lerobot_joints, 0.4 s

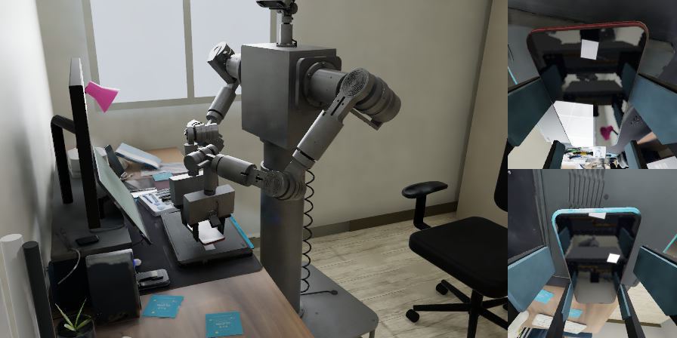R joints 137 -111 20 67 39 -96 -15, 329 -33 109, 0 9 -100, -100 0 0, 82. L joints -122 -103 157 -70 151 -86 23, 326 43 88, -1 -17 -99, 100 1 -2, 78. Torso joints 75. Base. Camera 854 1206 766, -48 -81 -34, -86 51 0
{"right_j1.pos": 136.9, "right_j2.pos": -111.2, "right_j3.pos": 19.5, "right_j4.pos": 67.1, "right_j5.pos": 39.4, "right_j6.pos": -96.0, "right_j7.pos": -14.5, "right_grip.pos": 100, "left_j1.pos": -122.0, "left_j2.pos": -102.6, "left_j3.pos": 156.7, "left_j4.pos": -70.4, "left_j5.pos": 151.0, "left_j6.pos": -86.1, "left_j7.pos": 22.5, "left_grip.pos": 95, "t1.pos": 75.4, "forward.pos": 0.0, "left.pos": 0.0, "turn_left.pos": 0.0}

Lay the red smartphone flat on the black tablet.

{"right_j1.pos": 138.2, "right_j2.pos": -109.9, "right_j3.pos": 13.9, "right_j4.pos": 65.2, "right_j5.pos": 43.2, "right_j6.pos": -91.4, "right_j7.pos": -13.4, "right_grip.pos": 72, "left_j1.pos": -122.0, "left_j2.pos": -102.6, "left_j3.pos": 156.7, "left_j4.pos": -70.4, "left_j5.pos": 151.1, "left_j6.pos": -86.0, "left_j7.pos": 22.4, "left_grip.pos": 73, "t1.pos": 75.4, "forward.pos": 0.0, "left.pos": 0.0, "turn_left.pos": 0.0}
